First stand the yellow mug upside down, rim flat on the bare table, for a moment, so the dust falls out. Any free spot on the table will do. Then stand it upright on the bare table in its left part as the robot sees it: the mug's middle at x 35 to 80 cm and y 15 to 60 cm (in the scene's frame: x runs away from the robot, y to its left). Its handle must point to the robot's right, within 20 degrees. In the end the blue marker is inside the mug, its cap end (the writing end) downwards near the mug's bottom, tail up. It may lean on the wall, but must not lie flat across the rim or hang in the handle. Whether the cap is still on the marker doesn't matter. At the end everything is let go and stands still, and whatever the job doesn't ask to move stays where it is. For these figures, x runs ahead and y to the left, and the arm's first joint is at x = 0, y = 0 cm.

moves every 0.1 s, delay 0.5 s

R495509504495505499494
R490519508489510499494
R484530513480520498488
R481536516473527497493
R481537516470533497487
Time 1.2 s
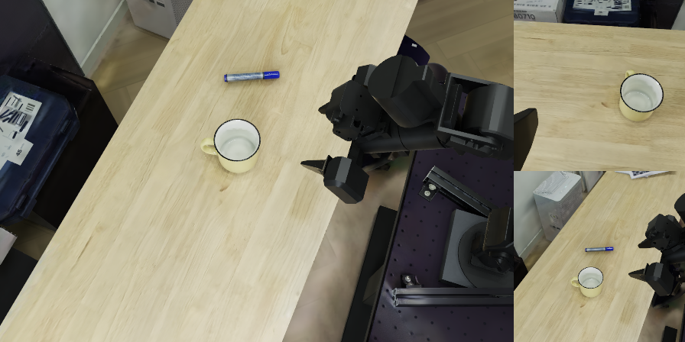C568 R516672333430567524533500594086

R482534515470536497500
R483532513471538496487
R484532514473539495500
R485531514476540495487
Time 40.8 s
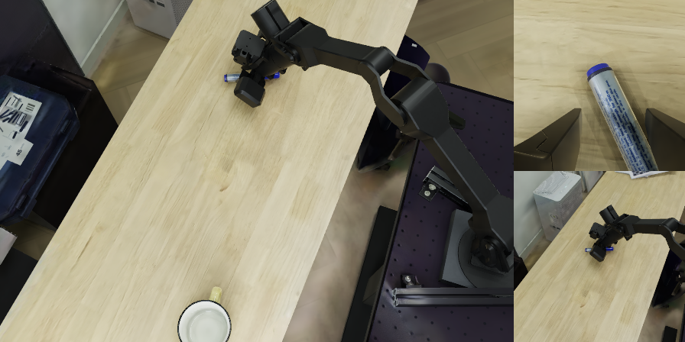C568 R484759412443580519533501594036

R500500499500500500495
R499500499500500500495
R501501499500500500495
R500499501500500500495
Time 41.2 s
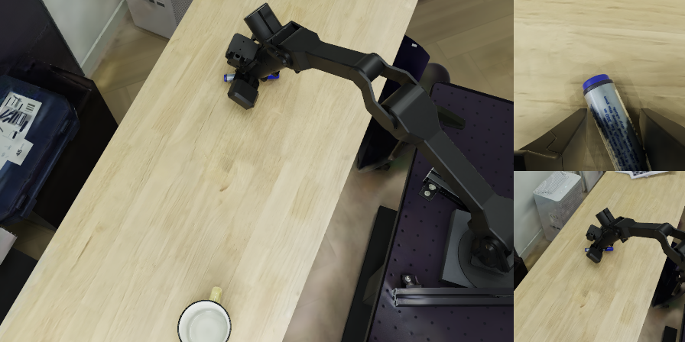C568 R481763413443580519533501594027

R500499500500500500495
R500499500500500500495
R500502500500500500509
hold
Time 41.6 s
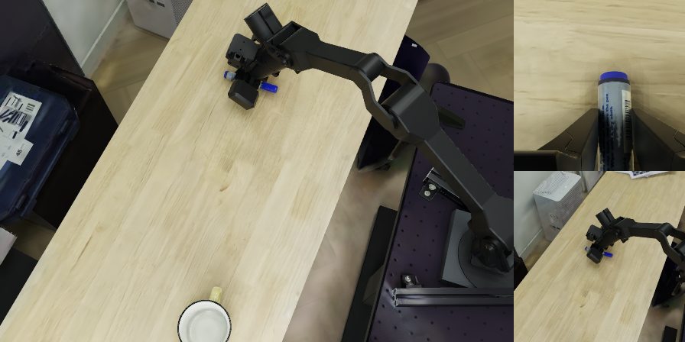C568 R482763413443580519534501594018

hold
hold
R504494496500500499500
R509489492499500497500
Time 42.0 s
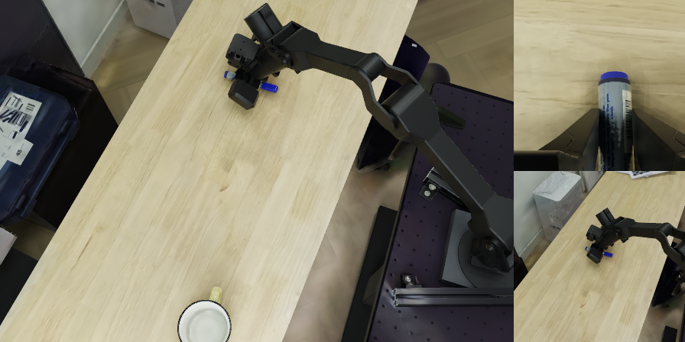C568 R482763413443580519534501594017

R520492481497500491500
R528496474495500486500
R534503468492500480500
R535505467492500477500
R534505468492500476500
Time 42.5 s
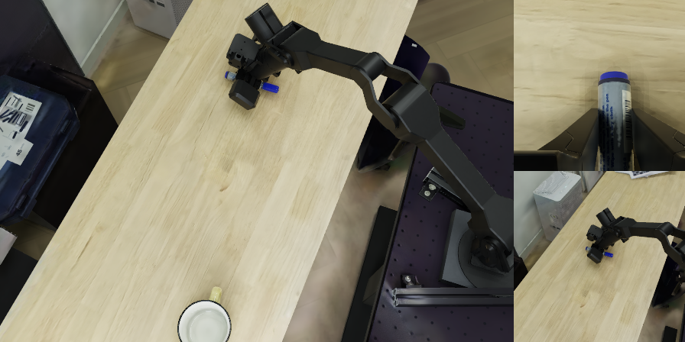C568 R483762412444580519534501594018

R533505471492500476500
R528505475492500478500
R525506478493500481500
R517506484495500486500
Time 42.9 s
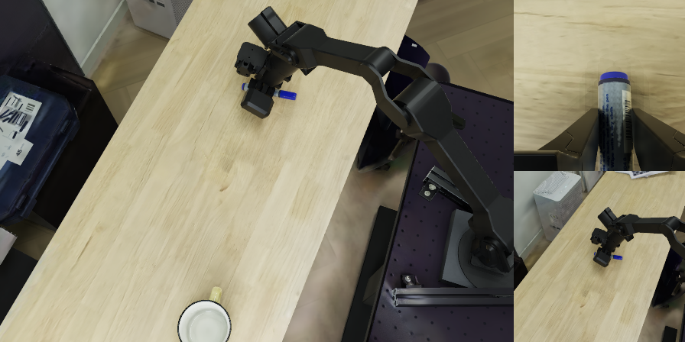C568 R494760402462592513534501594018

R512506489496500490500
R505503495498500496500
R502502498
R501502499
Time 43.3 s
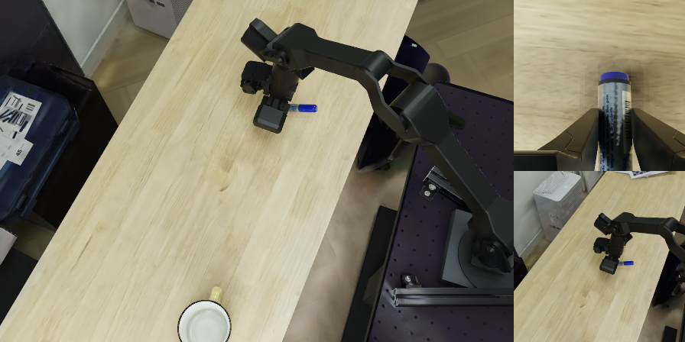C568 R506761391492600503533500595018

hold
R501502499
hold
hold
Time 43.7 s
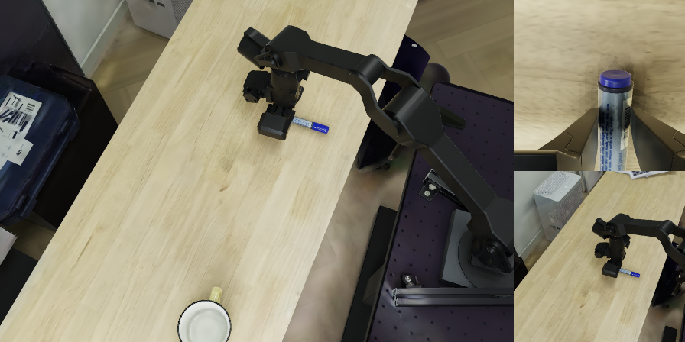C568 R510762388504600499532500595018

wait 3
R499491495500499500505
R498481490
R493470474503497503500
R489463462505495506500
R486464451506493509500
R485465446507493510500
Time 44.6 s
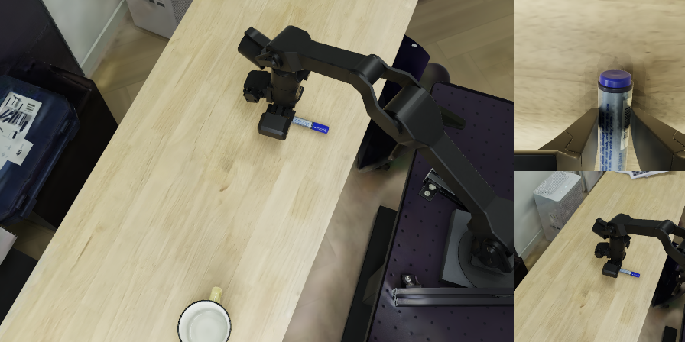C568 R510762387504600499532500595017

R484467442507492512500
R484469441507492514500
R484471440506492515500
R483472441505491516500
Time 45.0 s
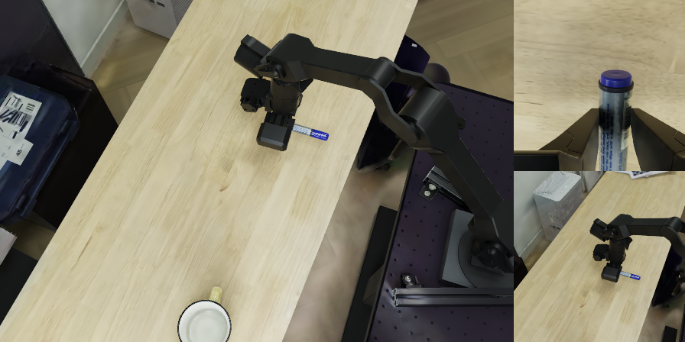C568 R508751376499600503528498596017

R484474440504491517500
R484475439503491518500
R484476438501490518500
R483477436499489518500
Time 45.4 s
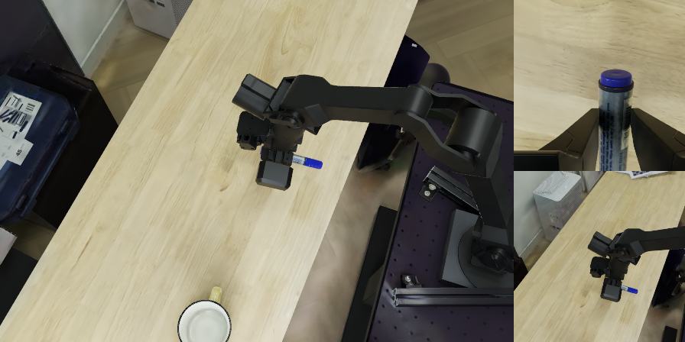C568 R503739353482598510518493598017

R484479436498489517500
R484480436497489517500
R484482436496489515500
R484483435496488514500
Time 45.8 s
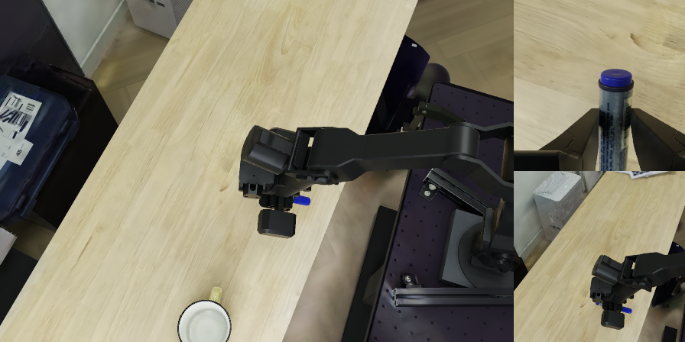C568 R497728326456589510506491599017

R485487439496489511500
R487490444496490509500
R491495461497493505500
R493496474498495504500
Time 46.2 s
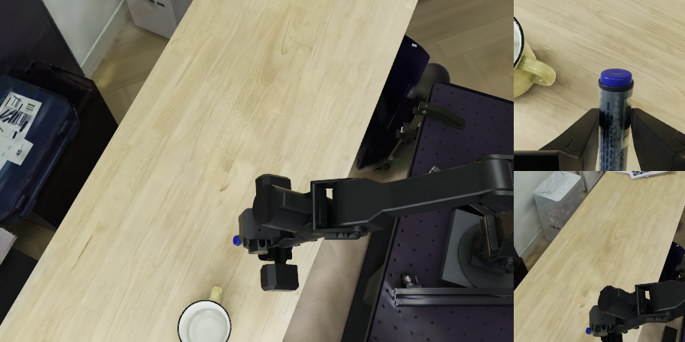C568 R492722303439579500494495600017

R496497488499497502500
R498498495
R499497499
R499497499
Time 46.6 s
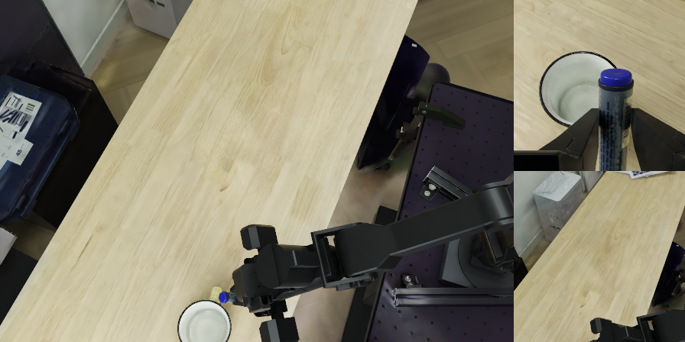C568 R487719281430570487480499598017

R500498500
R500498499
R500498500
R499498500
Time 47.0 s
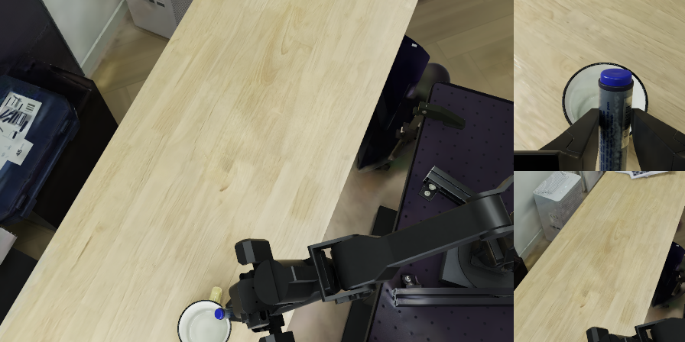C568 R486719276429569484477499597017

hold
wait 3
R490498497499500505500
R479495495498500509500
R466493491496500518500
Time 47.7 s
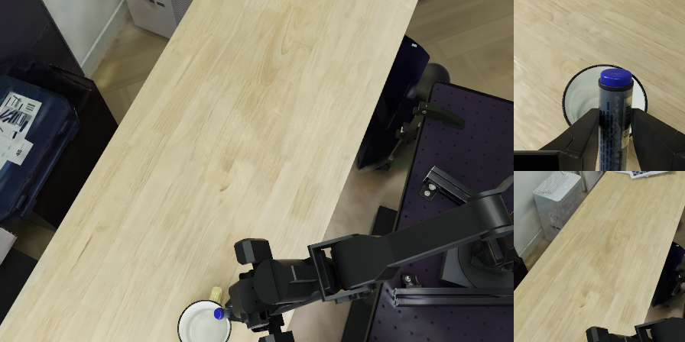C568 R486719276429568483477500597017

R458491490494501526500
R457498490493501527500
R458503490494500526500
R477523495497500515500
R495537499499500507500
R505539502
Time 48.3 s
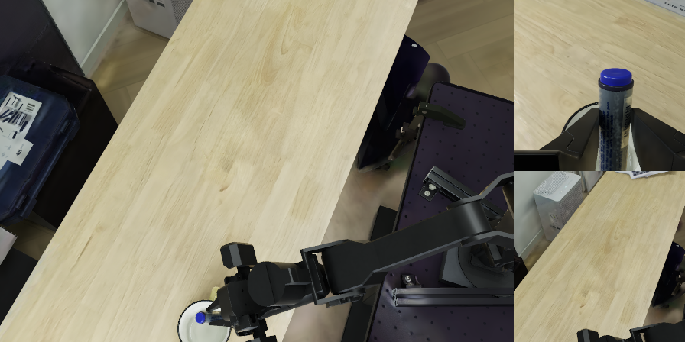C568 R473716273415549480477500597017

R507533501
R506522501
R505517501
R503510500500500499528
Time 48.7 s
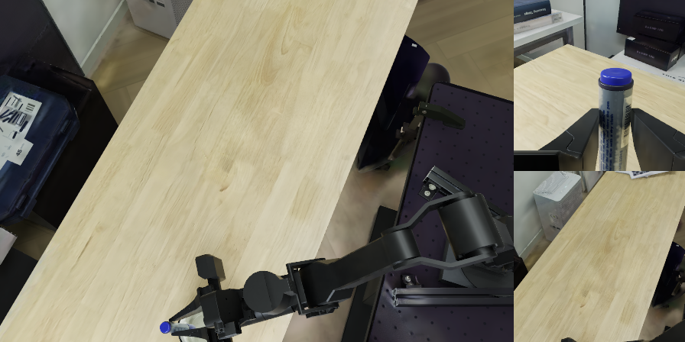C568 R464724270406527478477501597017

R501504500500500499528
R500501500500500500518
hold
hold
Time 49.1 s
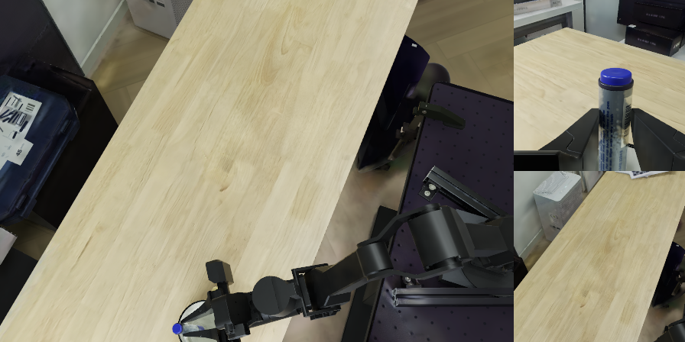C568 R466734271406526478477501597017

hold
hold
hold
hold
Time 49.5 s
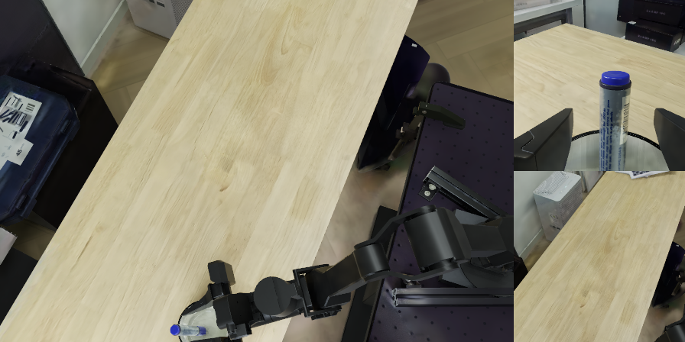C568 R466735271406527478477501597046

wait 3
R510495502500500500507
R520491504500500500507
R533485507501500494519
R540481510503501489514
R542477510503500485521
R541476509504500483511
R530479507503500487513
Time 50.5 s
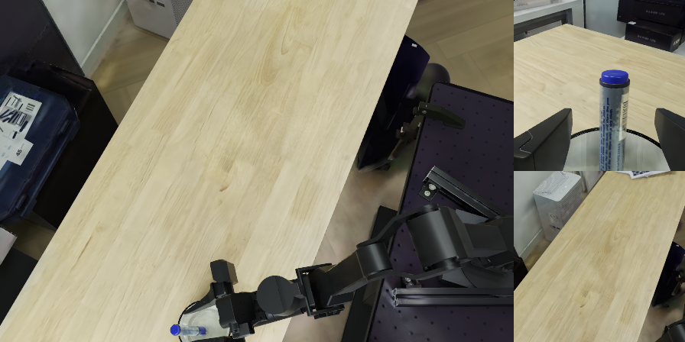C568 R470734272406527478477501597053

R521486505502500492500
R509493503
R503498502
hold
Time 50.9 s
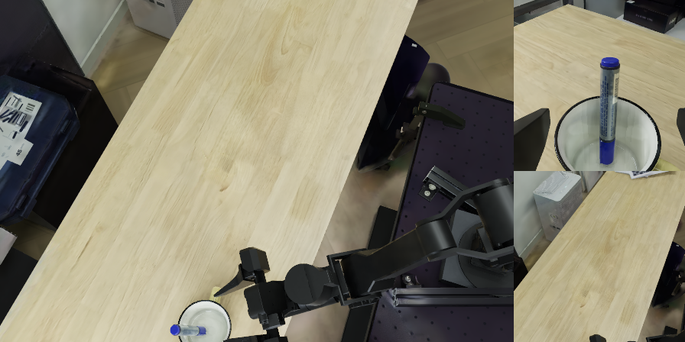C568 R484725275411541479477500597077

hold
hold
hold
hold
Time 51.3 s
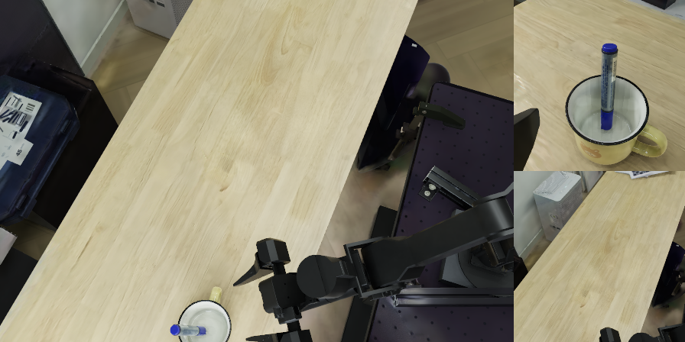C568 R491720277416551480477500597084

hold
hold
hold
hold
